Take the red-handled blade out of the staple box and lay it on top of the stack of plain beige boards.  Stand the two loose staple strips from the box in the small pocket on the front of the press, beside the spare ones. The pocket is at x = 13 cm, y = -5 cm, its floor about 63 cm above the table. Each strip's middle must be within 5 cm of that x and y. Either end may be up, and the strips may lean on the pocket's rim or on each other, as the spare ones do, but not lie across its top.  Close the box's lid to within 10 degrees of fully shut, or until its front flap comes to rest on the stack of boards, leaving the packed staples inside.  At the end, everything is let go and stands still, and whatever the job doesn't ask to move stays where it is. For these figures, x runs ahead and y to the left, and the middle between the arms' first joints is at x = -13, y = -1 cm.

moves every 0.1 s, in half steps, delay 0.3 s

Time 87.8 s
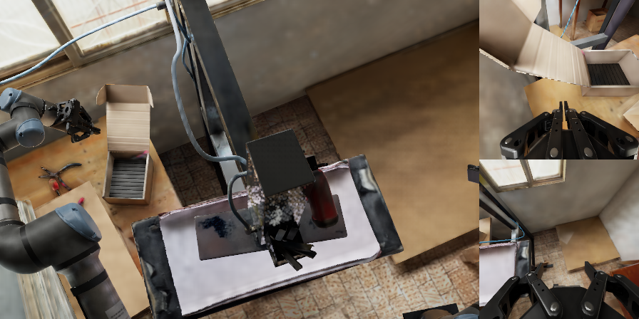C570 R646757340494588547598497518087 L384874407559581501499503400000

L532520510
L536520509
L537518507
L533514505
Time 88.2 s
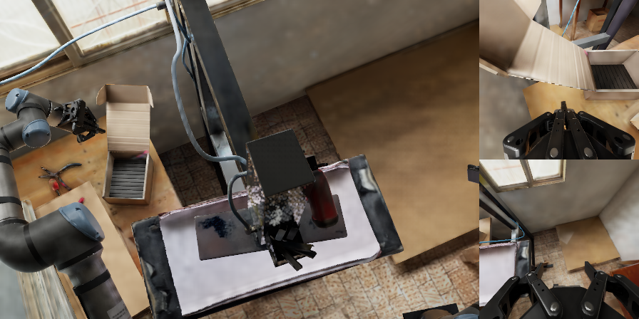C570 R646757340494588547598497518087 L387876408559581501499503400000

L535508505
L537500505502500498500
L531486506503500493500
L525470508506500489500
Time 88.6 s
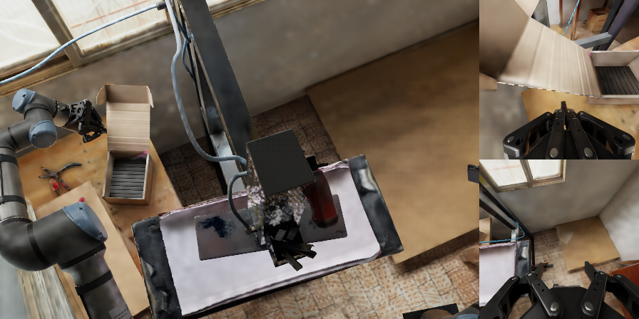C570 R646757340494588547598497518087 L392879409559581501499502400000

L517466508506500489500
L511460506506500487500
L505454505506498485500
L503456506506498487500
